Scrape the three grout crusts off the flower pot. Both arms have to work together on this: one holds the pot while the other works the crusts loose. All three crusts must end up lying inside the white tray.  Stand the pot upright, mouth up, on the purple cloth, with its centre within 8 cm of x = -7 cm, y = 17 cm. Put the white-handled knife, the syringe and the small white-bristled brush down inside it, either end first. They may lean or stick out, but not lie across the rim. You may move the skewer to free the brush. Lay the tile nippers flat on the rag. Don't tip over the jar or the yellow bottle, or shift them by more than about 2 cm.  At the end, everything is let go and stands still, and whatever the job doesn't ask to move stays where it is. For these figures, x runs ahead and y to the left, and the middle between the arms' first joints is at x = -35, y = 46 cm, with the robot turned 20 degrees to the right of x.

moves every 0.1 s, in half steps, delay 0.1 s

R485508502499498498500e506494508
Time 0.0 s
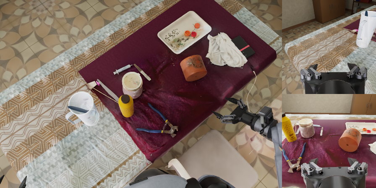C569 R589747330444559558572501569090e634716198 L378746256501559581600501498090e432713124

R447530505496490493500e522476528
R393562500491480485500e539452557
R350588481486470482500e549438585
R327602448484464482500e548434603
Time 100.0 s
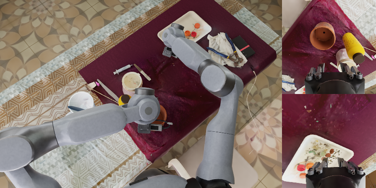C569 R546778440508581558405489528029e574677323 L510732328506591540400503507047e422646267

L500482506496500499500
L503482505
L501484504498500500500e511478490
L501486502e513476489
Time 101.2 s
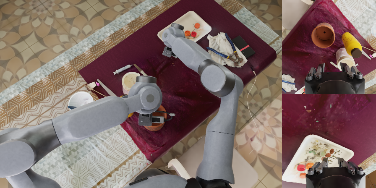C569 R546778440508581558405489528029e574677323 L510725329505593535400503507047e426641264

L499490506498498500500
L499490504
L499490504498500500500
L500494502
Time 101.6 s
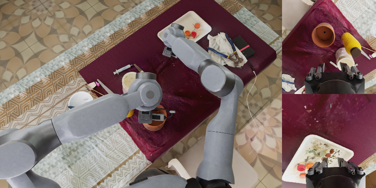C569 R546778440508581558405489528029e574677323 L510723330505594534400503507047e426639263

L501496502e507492496
Le507492496
hold
hold
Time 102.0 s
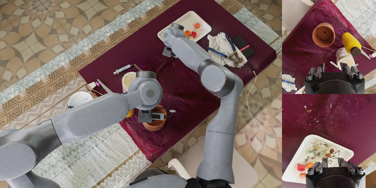C569 R546778440508581558405489528029e574677323 L510722330506594534400503507047e427638263

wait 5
L499502504499494498500e500502502
L498512516493480486500e494512507
L491524535486462474500e484526515
L479536557479442462500e472542520
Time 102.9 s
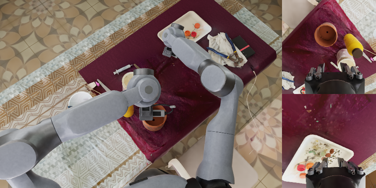C569 R546778440508581558405489528029e574677323 L511724332509595531401510497047e426640264

L465544580474424454500e467554525
L443556601471410451500e463564526
L415572615471398451500e459572523
L383590619470390457500e458578520
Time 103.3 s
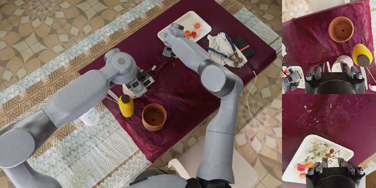C569 R546778440508581558405489528029e574677323 L504732348526594523426535442047e420650268

L352608611466386465500e458580518
L329624595466386471500e462582513
L311634570466392479500e463578507
L311638537467400485500e468574504
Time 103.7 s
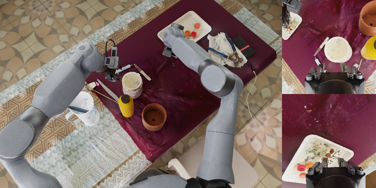C569 R546778440508581558405489528029e574677323 L476753369530592525500526403047e413665271

L325628514469412492500e473566501
L349610493472430495500e480556499
L387584484478448498500e484542498
L427552486487468501500e490526498
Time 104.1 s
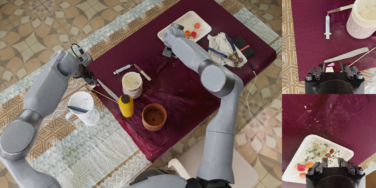C569 R546778440508581558405489528029e574677323 L444776372523595521555505416047e408677272

L475522494496488499500e496510499
L493506496
L497504497
hold
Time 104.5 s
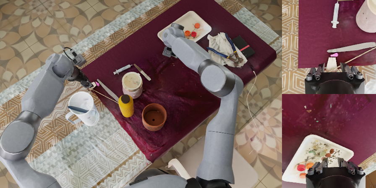C569 R546778440508581558405489528029e574677323 L437781371521596519562502422047e407679271

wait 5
L502504500
L503508503498502500500
L503510503
L503508503500502502500e516488510
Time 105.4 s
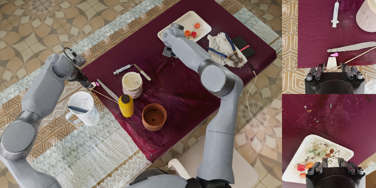C569 R546778440508581558405489528029e574677323 L438782371521596519562501421047e407680272

L501508502e518484511
L499506506501504502500
L499504506
L501506504
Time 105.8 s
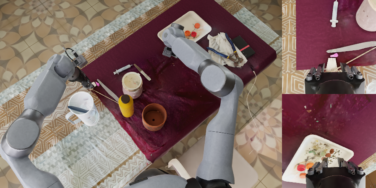C569 R546778440508581558405489528029e574677323 L438784371521596518560502420047e410679273

L503510503498502501500
L503506503e518492511
L503506503e515490508
L495504503
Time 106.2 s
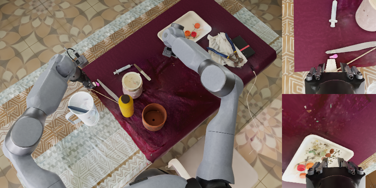C569 R546778440508581558405489528029e574677323 L439786371522596517560501420047e412679275

L497506503
L501506504
L501510502
L503508503
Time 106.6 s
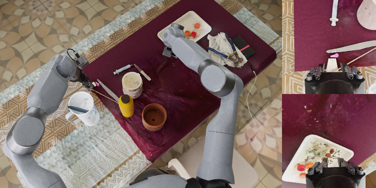C569 R546778440508581558405489528029e574677323 L439787371521596517560501420047e412679275

L501508502e511496507
L503508503502502500500e511494507
L497508503
L500504502
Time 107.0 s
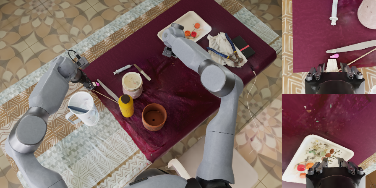C569 R546778440508581558405489528029e574677323 L439789372521596518559502420047e413679276

L502504500
L502506500
L502506500
L501506502
